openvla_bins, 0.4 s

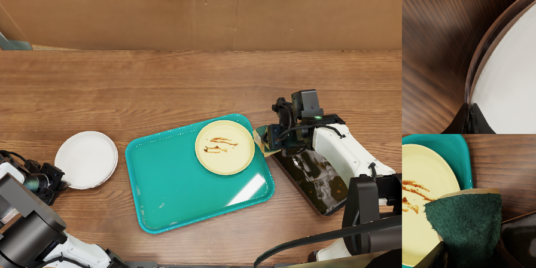R 199 16 906, -34 12 93, 94 -1 34, 35. L -391 146 904, 21 15 97, 46 -89 4, 3. Camera 915, -1 -44 -90

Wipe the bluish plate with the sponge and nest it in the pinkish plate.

128 128 128 128 128 128 85 127 128 132 130 126 128 0
